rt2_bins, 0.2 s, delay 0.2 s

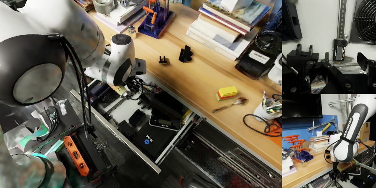R 470 174 257, -2 -1 -100, -21 98 -1, 63. Camera 287 -242 1052, 25 40 -88, 83 -55 -2

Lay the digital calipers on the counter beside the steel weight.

0 128 128 123 129 127 128 71
